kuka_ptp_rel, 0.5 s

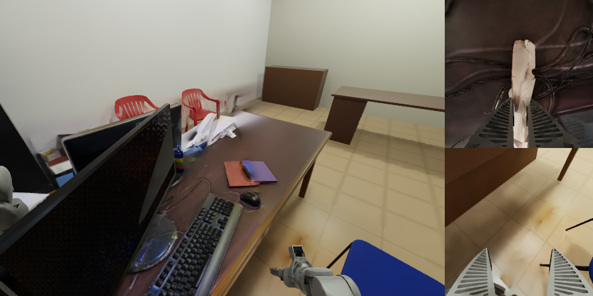R joints -67 -1 0 -102 0 -54 -1, 448 -245 -173, 52 -3 -85, -1 -100 3, 119. L joints -73 33 -150 -94 3 -5 12, 408 610 38, 23 17 -96, -59 81 0, 26. Base. Camera 46 27 670, 86 0 -50, 0 -100 0

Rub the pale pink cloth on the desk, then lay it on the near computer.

L: PTP_REL {A1 -2.22, A2 -0.82, A3 1.08, A4 -1.20, A5 0.20, A6 -0.87, A7 0.08}
L: GRIP(15.9)
